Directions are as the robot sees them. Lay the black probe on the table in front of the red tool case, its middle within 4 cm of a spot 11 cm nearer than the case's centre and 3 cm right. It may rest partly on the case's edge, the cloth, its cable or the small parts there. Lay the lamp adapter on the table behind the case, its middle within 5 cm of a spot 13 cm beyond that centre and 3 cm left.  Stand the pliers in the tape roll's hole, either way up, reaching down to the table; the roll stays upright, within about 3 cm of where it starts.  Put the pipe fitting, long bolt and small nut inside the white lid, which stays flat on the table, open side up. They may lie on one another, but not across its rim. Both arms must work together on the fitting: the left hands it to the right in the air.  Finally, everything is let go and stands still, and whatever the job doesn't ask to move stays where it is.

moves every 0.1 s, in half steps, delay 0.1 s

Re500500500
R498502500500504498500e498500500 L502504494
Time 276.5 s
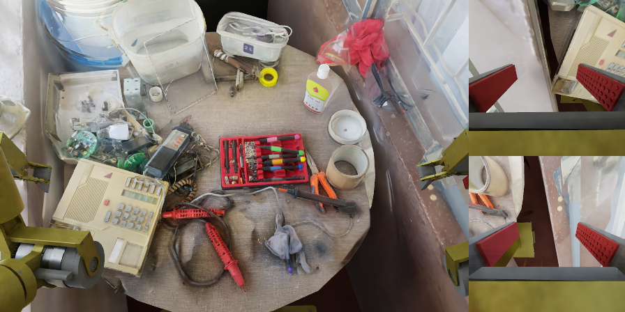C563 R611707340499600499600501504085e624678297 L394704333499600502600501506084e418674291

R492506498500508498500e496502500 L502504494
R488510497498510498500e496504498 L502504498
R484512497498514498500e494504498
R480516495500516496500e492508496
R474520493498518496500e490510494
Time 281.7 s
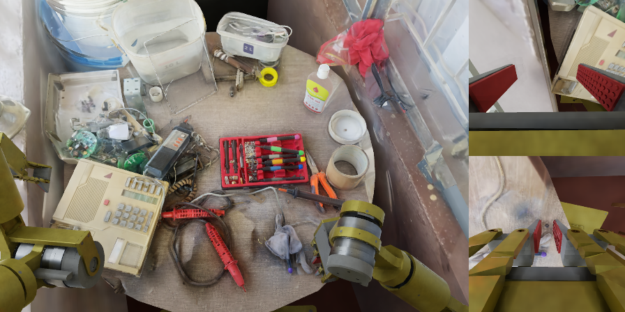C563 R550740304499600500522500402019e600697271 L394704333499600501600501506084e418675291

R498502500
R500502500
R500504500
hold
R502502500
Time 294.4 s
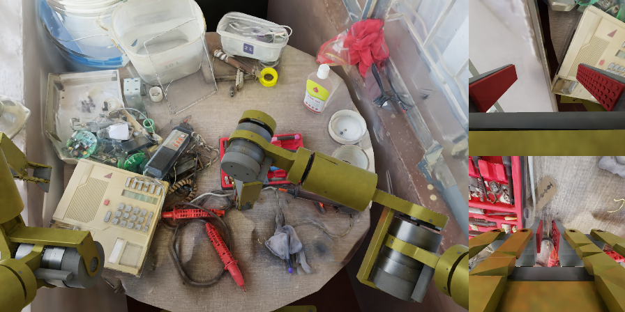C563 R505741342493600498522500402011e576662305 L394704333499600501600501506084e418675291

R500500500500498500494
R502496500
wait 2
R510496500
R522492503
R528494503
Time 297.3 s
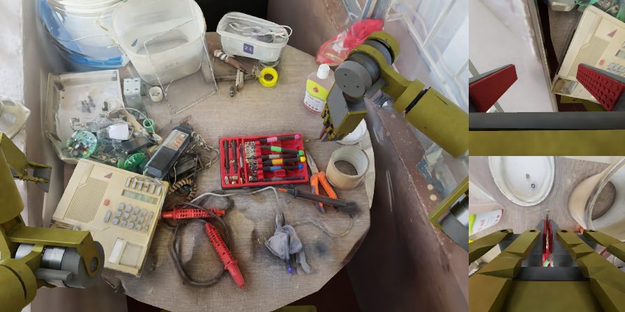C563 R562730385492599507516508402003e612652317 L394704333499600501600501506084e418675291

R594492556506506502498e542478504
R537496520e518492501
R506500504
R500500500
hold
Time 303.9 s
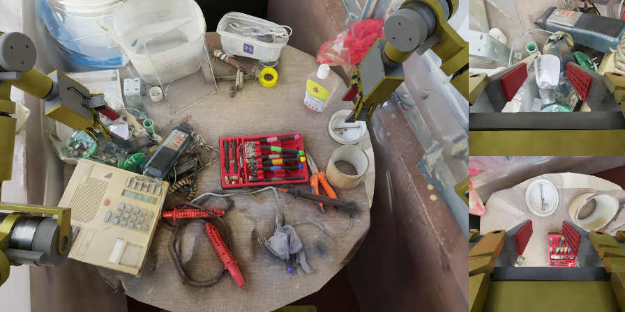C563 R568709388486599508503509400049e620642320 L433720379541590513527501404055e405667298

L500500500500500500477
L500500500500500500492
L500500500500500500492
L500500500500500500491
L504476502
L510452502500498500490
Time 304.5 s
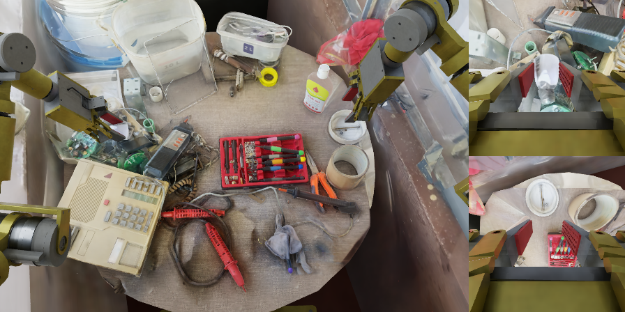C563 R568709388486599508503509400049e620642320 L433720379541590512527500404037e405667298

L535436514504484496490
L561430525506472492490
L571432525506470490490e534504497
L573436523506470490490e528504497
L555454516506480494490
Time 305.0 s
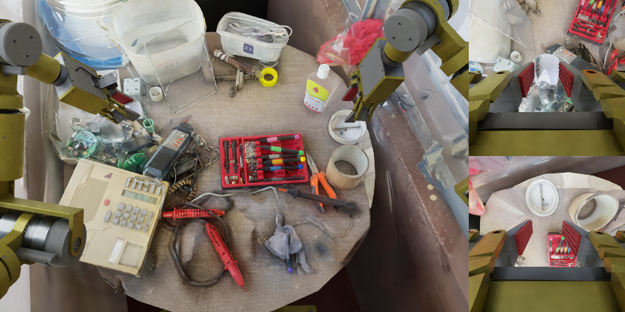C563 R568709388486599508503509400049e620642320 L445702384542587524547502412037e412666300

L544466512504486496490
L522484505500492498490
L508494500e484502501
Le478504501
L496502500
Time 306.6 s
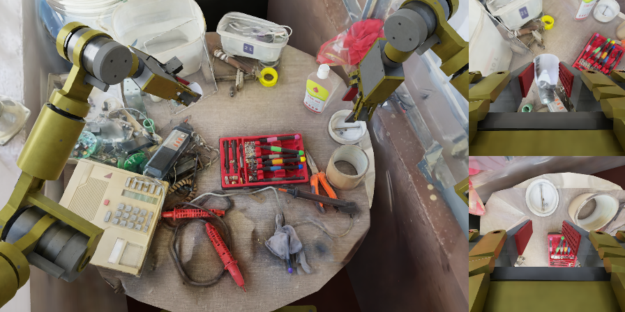C563 R568709388486599508503509400049e620642320 L479704397540584535565500424037e418662302

L605558525502482498490e525474513
L591560520504484498490e528474511
L577558517506484496490e526478509
L563556519506486496490e524478507
L545546516506488498490e524480505
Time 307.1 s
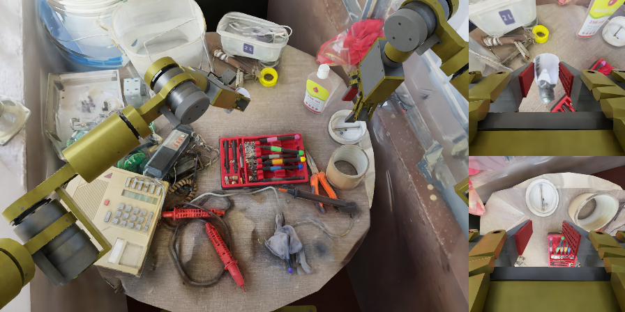C563 R567709388486599508503509400049e620642320 L506720403537581545578499437036e425656305

L533534515506490496490e518484503
L520524511504494496490e512490503
L508516506e506494500
L502506502e502498500
hold
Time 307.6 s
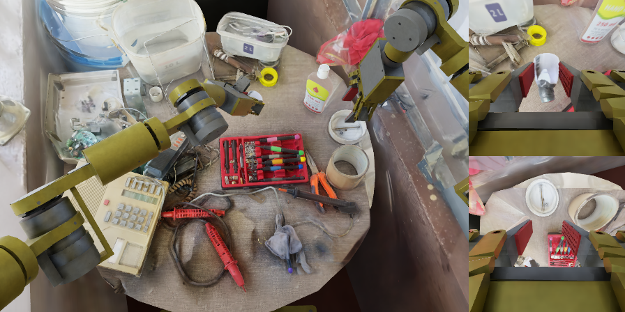C563 R567709388486599508503509400049e620642320 L512727407536579550581499442036e429652306

hold
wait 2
L500512500
L500524500
L500522498
L500516498e511516488
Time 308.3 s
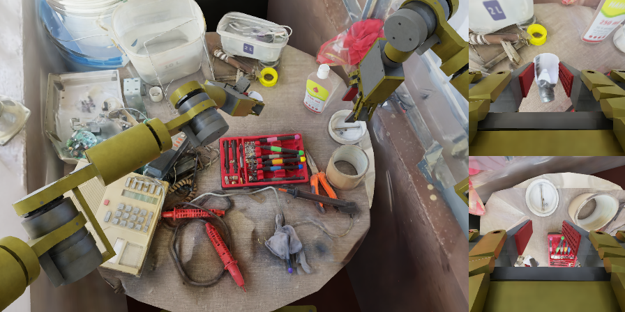C563 R567709388486599508503509400049e620642320 L512729407536578550582499442036e430652306

L500514500e511516488
L502514498
L500512498
L500510500
L500512500
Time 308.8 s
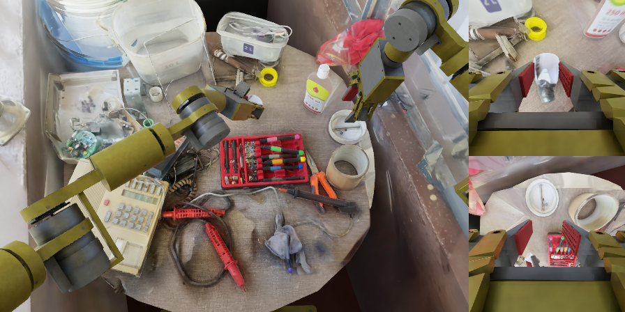C563 R567709388486599508503509400049e620642320 L513732407536579550582499442036e432654304

L500506498500500500520
L500502500500500500520
L500502500500500500517
L498502500500500500506
hold
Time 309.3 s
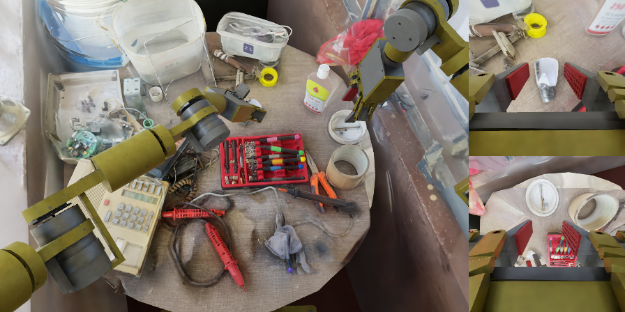C563 R567709388486599508503509400049e620642320 L513734407536579550582499442054e432655304

hold
hold
L498478496
L496458494
L480442491496500504496
L464436488490500508500
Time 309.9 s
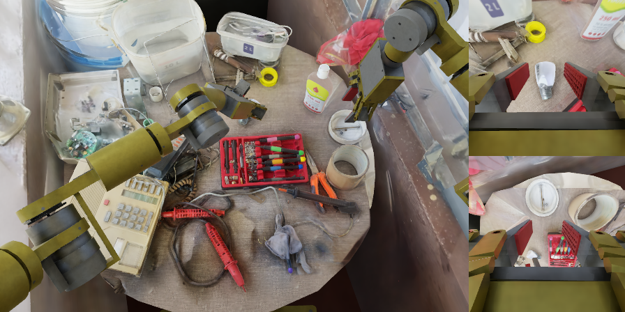C563 R567709388486599508503509400049e620642320 L512728405536579549581499442054e430654305

L452438492483502511490
L442444493479502515493
L458454496485500511493
L472464499490500508500
L486482499496502504500
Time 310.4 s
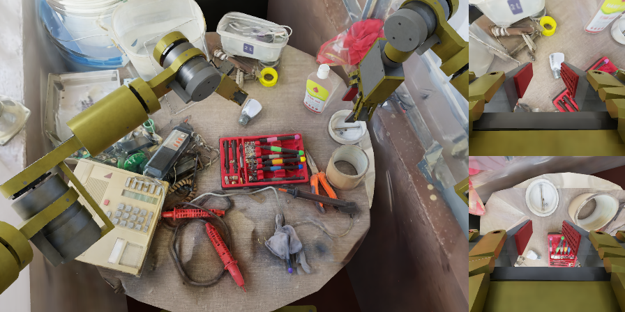C563 R567709388486599508503509400049e620642320 L499715402527589536581499441043e429641310

L498490502
hold
hold
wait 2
L468510499496500504500e490500504
L388534491487500511500e452512508
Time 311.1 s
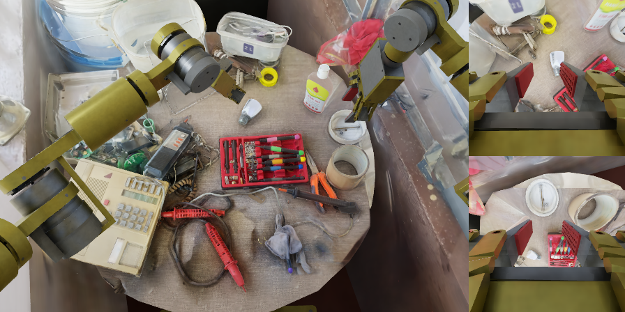C563 R567709388486599508503509400049e620642320 L497713402526590535580500440042e427639311

L307552476477498519500e407524510
L275550462475500519500e390526505
L288538457477502517500e392524497
L363520466484502509500e432512495
L446506488494500504500e474504497
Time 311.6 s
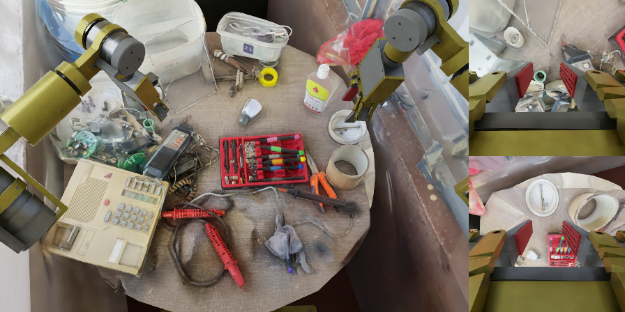C563 R567709388486599508503509400049e620642320 L449724394512598516580501439042e407644312

L490502498
hold
hold
hold
L502512502
L502522504
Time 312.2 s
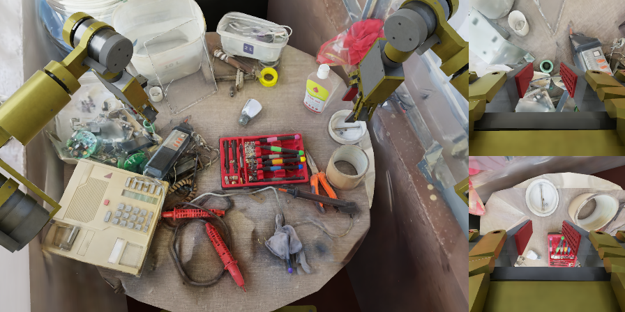C563 R567709388486599508503509400049e620642320 L446725393511598515579500439042e404644311

L502526502
L502516500
L502516500
L502524504
L502526502
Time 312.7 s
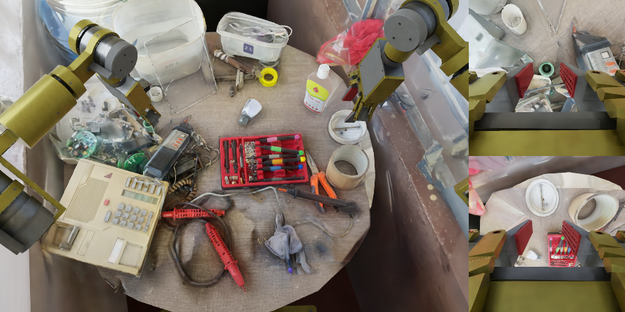C563 R567709388486599508503509400049e620642320 L446731394511598515580500439042e406645311

L504524502
L504522502
L502518502
L500510500500500500475
L500502500500500500475
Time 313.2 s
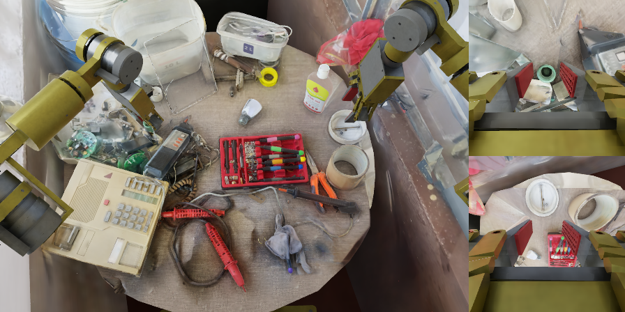C563 R567709388486599508503509400049e620642320 L447736394511598514580500439037e409645311

L500500500500500500484
L500500500500500500491
L500500500500500500491
L500500500500500500491
L506478506
L511456513
L530446505498492490490
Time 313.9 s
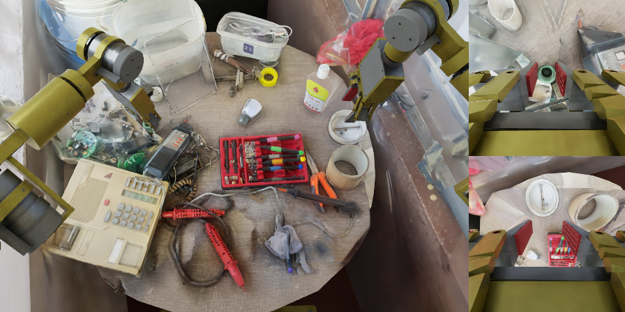C563 R567709388486599508503509400049e620642320 L447734394511598514580500439026e409644311

L546442496495484482490
L547448488493482480490e484488503
L547452486493482478490
L539464488495486482490
L528474491497490488490
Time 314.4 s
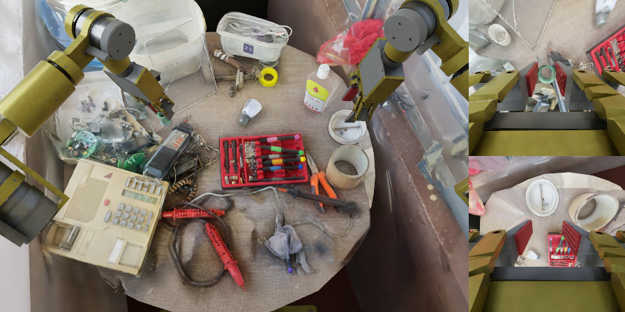C563 R567709388486599508503509400049e620642320 L459720392525596511586483452026e408641312

L514486497500496494490
hold
hold
hold
hold
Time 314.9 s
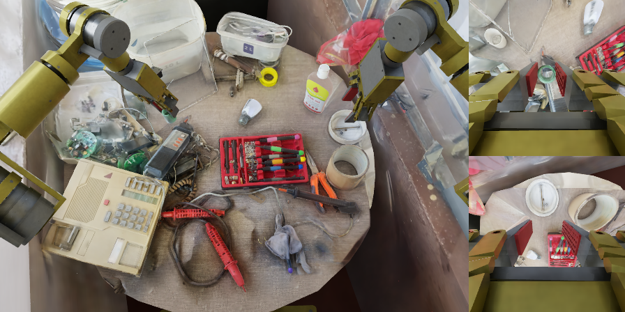C563 R567709388486599508503509400049e620642320 L462718392529595512586479454026e407643312

L512500497500498498490e502504498
L541498488498494492490e508518494
L577494477497488484490e517536487
L605488469495482476490e521552481
L620478459493478470490e523564473
L620466455491476466490e525568467
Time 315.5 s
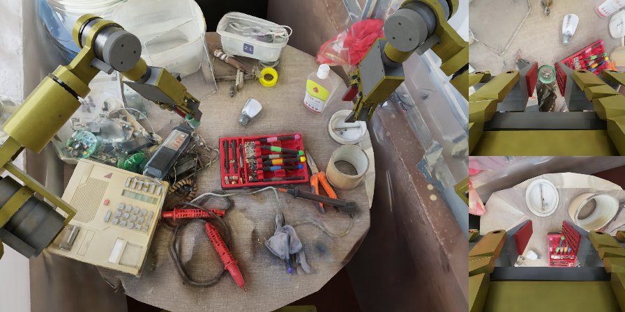C563 R567709388486599508503509400049e620642320 L480715386541590513587465466026e410651309

L614454453490472464490e530570461
L594448458488470463490e528566459
L576444465488472465490e528560457
L551450472487474469490e524546463
L535458480489478475490e517536469
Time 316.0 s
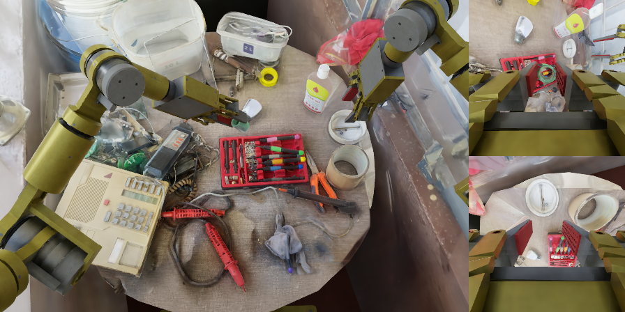C563 R567709388486599508503509400049e620642320 L505701376564574519576436494026e416667299

L517478489493488488490e511518482
L506492496498496496490e504506494
hold
hold
hold
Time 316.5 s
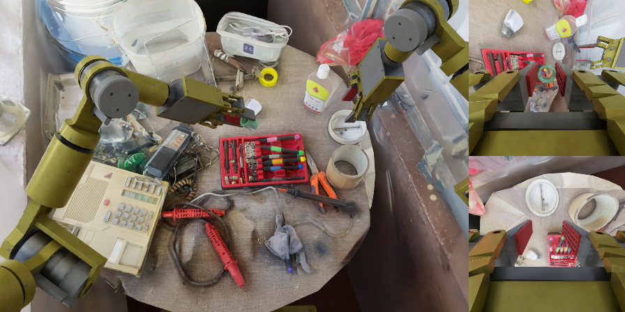C563 R567709388486599508503509400049e619643320 L508697374569569521570429503026e419672295

hold
R425500479497498524500e492522494
R275476430487492573500e477570477
R200422399479492607500e464602460
R281404422484498587500e472586461
R417452468492500538500e489540479
R488494493498500506500
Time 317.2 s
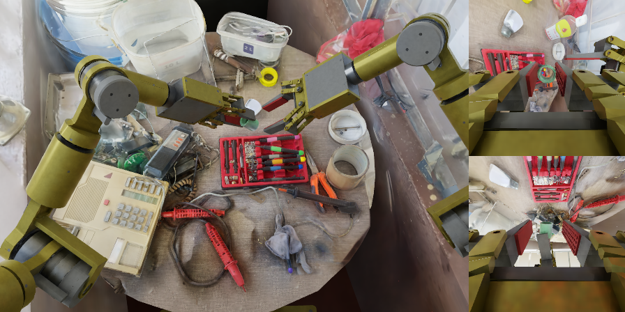C563 R518695372430572497505500400049e614658314 L508697374569569521570429503026e419672295

hold
hold
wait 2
R484518501e488504499
R454554504e468512495
R448560502e464512494
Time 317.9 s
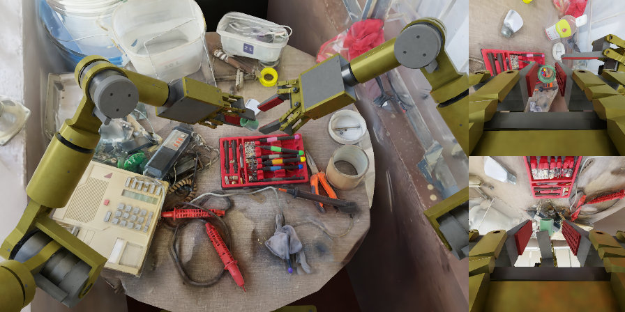C563 R515697373429570498504500400049e613659313 L508697374569569521570429503026e419672295

R474530497e482506497
R496508498
hold
hold
hold
R500500500500500500469
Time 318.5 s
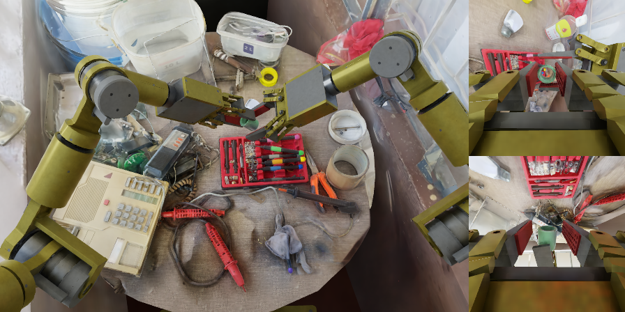C563 R510703373429570497504500400049e609661312 L508697374569569521570429503026e419672295

R500500500500500500469
R500500500500500500478
R500500500500500500491
R500500500500500500491
R500500500500500500491
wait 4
L500500500500500500518
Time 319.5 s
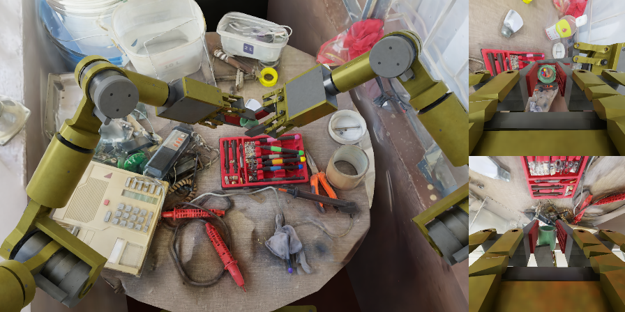C563 R510703373429570497504500400027e609661312 L508697374569569521570429503026e419672295

L500500500500500500518
L500500500500500500515
L500500500500500500505
hold
hold
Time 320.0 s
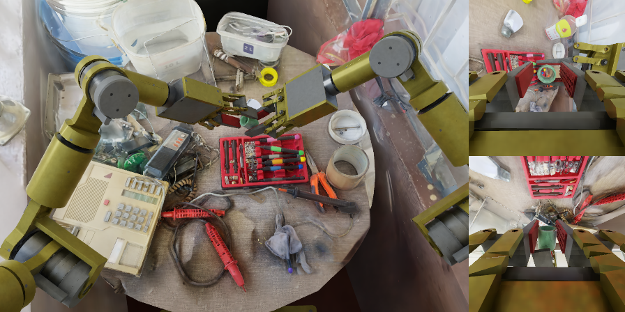C563 R510703373429570497504500400027e609661312 L508697374569569521570429503041e418671296

hold
L482482495
L464464490
L448444494e441480521
L438428497e429466529
L432424505
L436424507
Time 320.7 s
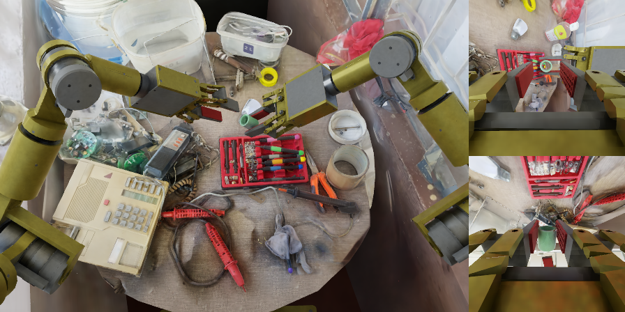C563 R510703373429570497504500400027e609661312 L497684372569569521570429503041e408668299

L452438506
L468456507
L482478503e478482509
L496494502e484492503
hold
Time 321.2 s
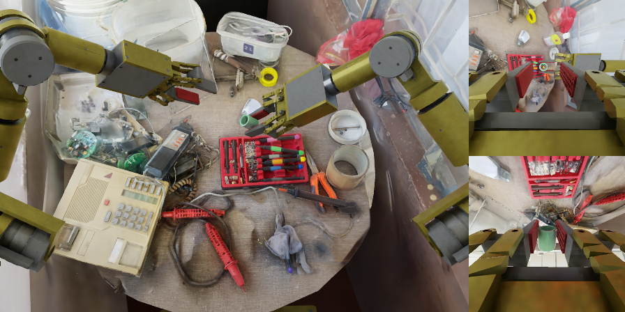C563 R510703373429570497504500400027e609661312 L487672373569569521570429503041e402661303

hold
hold
R527526513503500488490e504490506
R606588549510502456490e511466519
R708630587515504423490e519440531
R786612609518506407490e520426535
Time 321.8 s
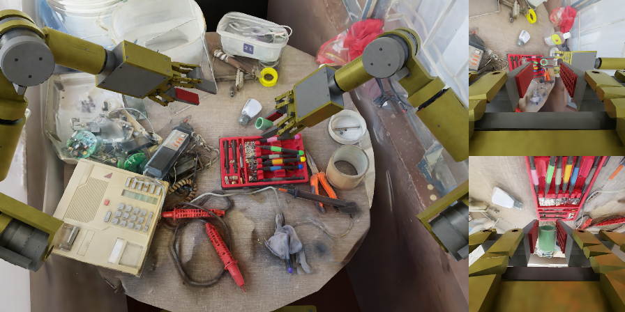C563 R526716380447585501504504400027e610657315 L487672373569569521570429503041e401661303

R786556601518506415490e519432527
R701514565510506444490e513454517
R577498523503502478490e506480506
R516498505
hold
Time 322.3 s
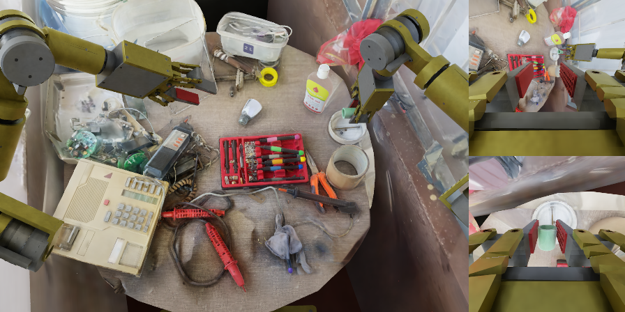C563 R576728397497599511504512401027e614644320 L487672373569569521570429503041e401661303

hold
hold
R500512500
R498524500
R500528498
R500528498
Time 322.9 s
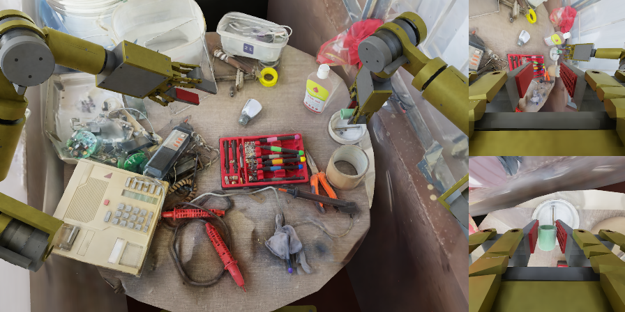C563 R576731397497599512504512401027e613645320 L487672373569569521570429503041e401661303

R500526500
R500524500
R500522498
R500520498
R500510500500500500514
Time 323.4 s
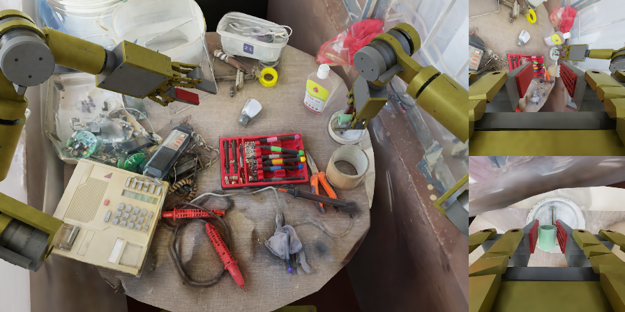C563 R576737397497599512504512401027e612647319 L487672373569569521570429503041e401661303

R500502500500500500507
R502500500500500500505
hold
hold
hold
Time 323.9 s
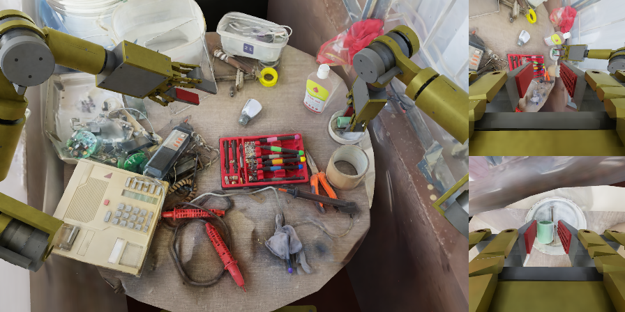C563 R576738397497599512504512401034e612647319 L487672373569569521570429503041e401661303

R498476498
R496452494
R485434475500504500500
R474428453498508500500
R466428444496508502500
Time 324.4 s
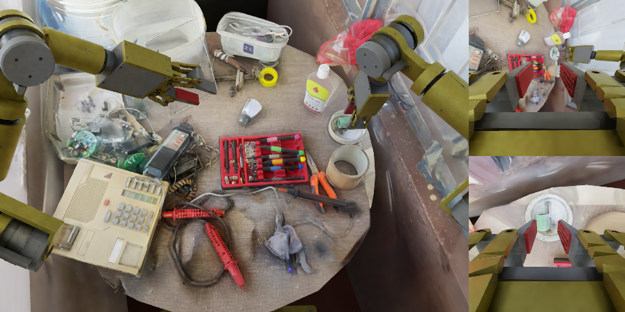C563 R573727393498599511502511401034e614647319 L487672373569569521570429503041e401661303

R465430438496510500500
R464434442498510500500
R464436442498508500500
R474450457498504500500
R479466471498502502500
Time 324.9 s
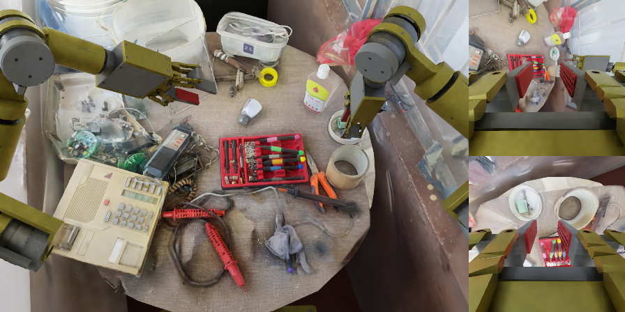C563 R565710377499600507493507400034e616647319 L487672373569569521570429503041e401661303

R489482483
R496496498
hold
hold
R495510488498502498500e496508498
R476540459496508498500e488532489
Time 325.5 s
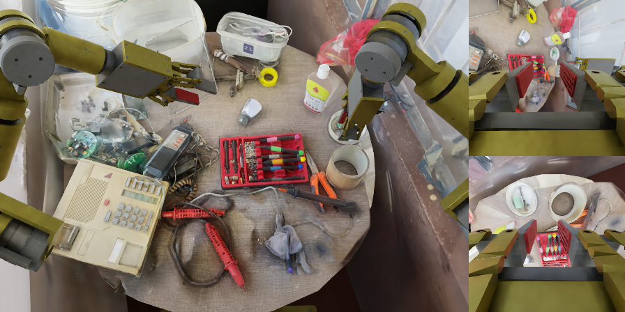C563 R563707373499600506492506401034e614648319 L487672373569569521570429503041e401661303

R455570424494512498500e481562477
R442584397494514498500e475578467
R439580389494514500500e476578461
R446564400492512502500e480566463
R467538434494508502500e487540475
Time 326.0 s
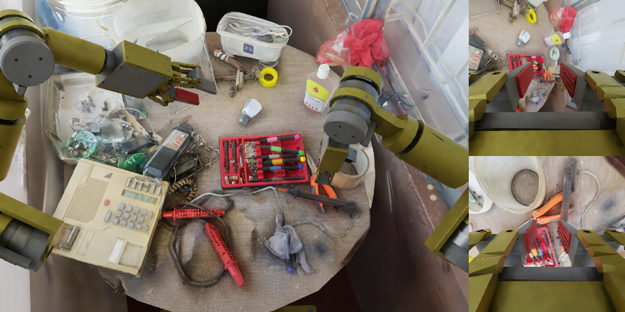C563 R550724351500600501479502402034e610661313 L487672373569569521570429503041e401661303

R485516473e496516490
R496504494
hold
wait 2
R500512500
R500524500500498500500
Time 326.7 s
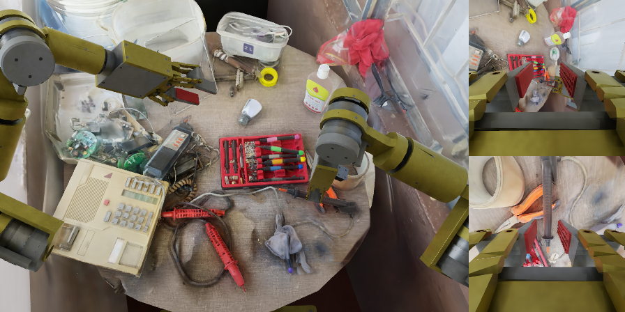C563 R547728345500600500477500403034e608666310 L487672373569569521570429503041e401661303

R500528498
R500522498e487530477
R500518498e483532475
R494522496500498502500
R500520498
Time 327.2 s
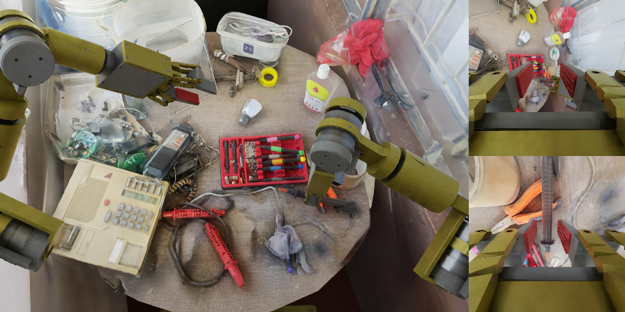C563 R546734345500600500478500402034e606671306 L487672373569569521570429503041e401661303

R502518498
R502510500500500500475e490512490
R502504500500500500475e490508492
R498502498500500500485
R498500500500500500493
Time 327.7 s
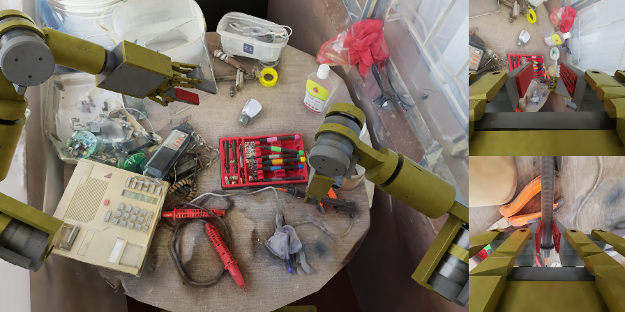C563 R547737345499600500479500402016e606673304 L487672373569569521570429503041e401661303

R500500500500500500493
R500500500500500500493
R502482498
R506464498
R506446500
R508436500
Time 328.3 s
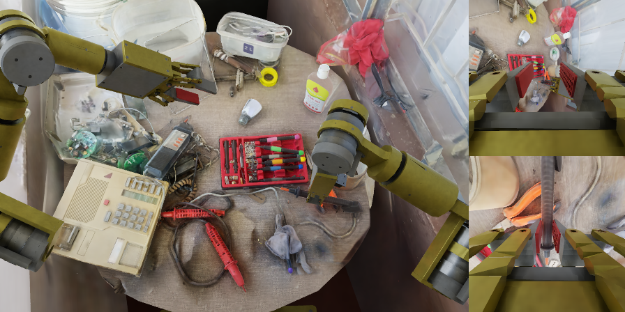C563 R548732344500600500479500402016e606672305 L487672373569569521570429503041e401661303

R506444500
R506462500
R502482500
R500494502
hold
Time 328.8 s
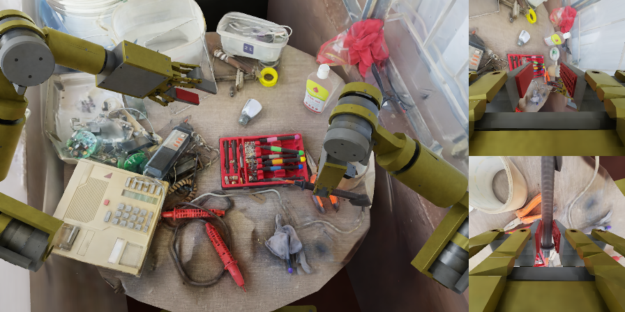C563 R550722344500600500479500402016e605669308 L487672373569569521570429503041e401661303

hold
hold
R486498499
R476498499498502498490
R472498499498504498490
R474496499
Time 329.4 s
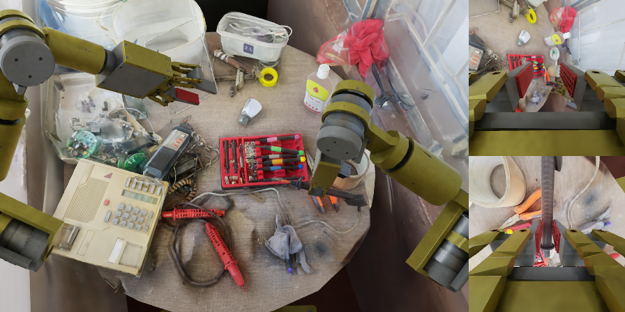C563 R546721344500600499478499403016e602668308 L487672373569569521570429503041e401661303

R474498499500502498490
R472500499500504496490
R472498499
R472498499500502498490
R472498499500504498490
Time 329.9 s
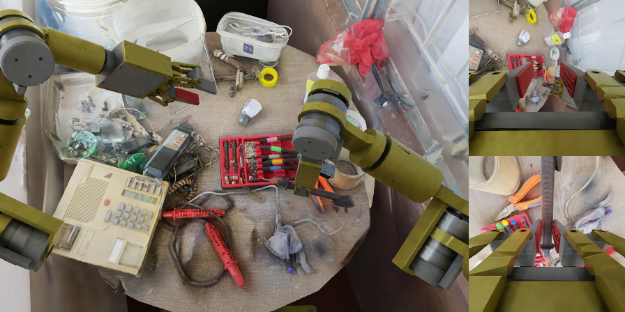C563 R539721343502600499475500403016e595665309 L487672373569569521570429503041e401661303

R472498499498504498490
R476498499e484480509
R482510499500504498490e492488506
R488522497500506496490
R488524495500506498490
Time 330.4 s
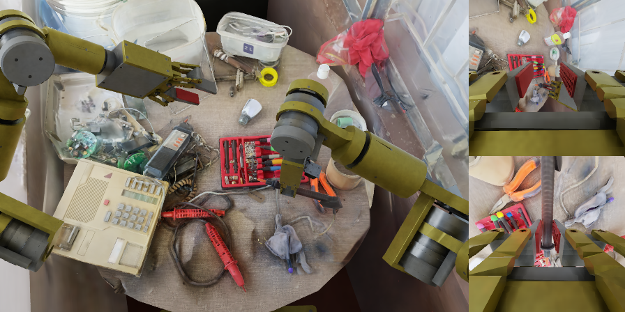C563 R533722343504600498471500404016e590662310 L487672373569569521570429503041e401661303

R488524495500506498490
R488524495498508498490
R490518498498506498490
R496520498500504498490
R498526496500504498490
